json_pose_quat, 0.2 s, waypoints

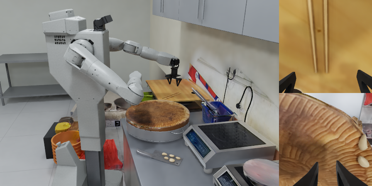R 324 154 179, 1 1 -100, -34 94 0, 26. L 617 593 201, 0 -3 -100, -76 65 -2, 89. Camera 563 -1684 935, -11 93 -34, 99 12 0
{"right": {"position": [0.324, 0.154, 0.179], "rotation": [0.004, -0.171, 0.985, 0.003], "gripper": 0.026}, "left": {"position": [0.617, 0.593, 0.201], "rotation": [0.009, 0.419, -0.908, 0.014], "gripper": 0.089}}

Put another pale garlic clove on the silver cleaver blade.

{"right": {"position": [0.309, 0.177, 0.177], "rotation": [0.004, -0.181, 0.984, -0.001], "gripper": 0.028}, "left": {"rotation": [0.009, 0.419, -0.908, 0.013], "gripper": 0.090}}
